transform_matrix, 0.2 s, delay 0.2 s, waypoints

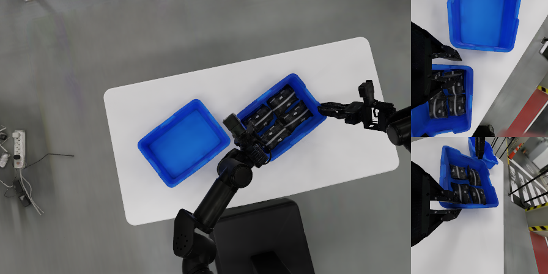R 560 -297 79, 39 52 -76, 39 -84 -37, 17. L 545 44 99, 40 -5 -91, 42 -88 23, 42. Camera 459 209 1233, 7 -1 -100, -21 -98 0
right matrix: 0.834 0.392 0.389 0.560 0.153 -0.841 0.519 -0.297 0.530 -0.374 -0.761 0.079; gripper: 0.017
left matrix: 0.815 0.417 0.403 0.545 0.474 -0.879 -0.048 0.044 0.334 0.230 -0.914 0.099; gripper: 0.042

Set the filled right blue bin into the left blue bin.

right matrix: 0.837 0.385 0.389 0.561 0.149 -0.844 0.515 -0.297 0.526 -0.373 -0.764 0.079; gripper: 0.000
left matrix: 0.820 0.411 0.398 0.548 0.467 -0.883 -0.052 0.044 0.330 0.228 -0.916 0.088; gripper: 0.043
